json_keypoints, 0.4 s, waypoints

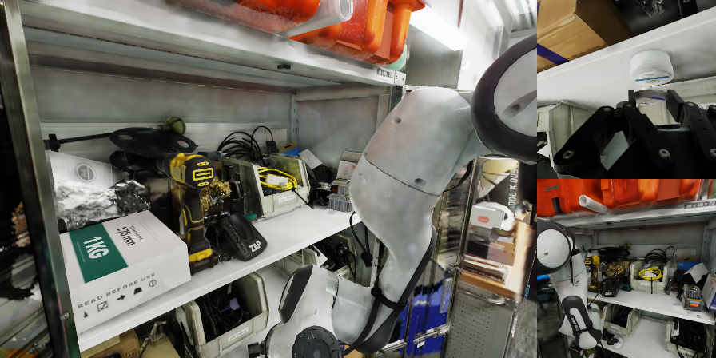R 642 174 69, 70 -21 -68, 28 96 -1, 41. Camera 167 442 603, 86 -46 -21, -47 -88 1
{"arm": {"points": [557.6, 199.3, 150.3, 633.2, 144.5, 68.9, 650.5, 203.4, 68.6]}}

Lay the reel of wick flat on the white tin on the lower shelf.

{"arm": {"points": [562.1, 200.3, 146.1, 643.3, 165.7, 64.2, 649.1, 185.5, 64.2]}}
